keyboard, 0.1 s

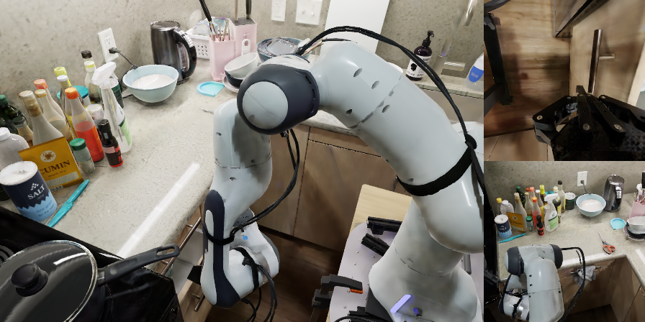R -70 891 493, -18 98 7, -91 -19 38, 0. Camera 674, 0 65 76, 100 0 0

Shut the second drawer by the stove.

> a8 w4 j1
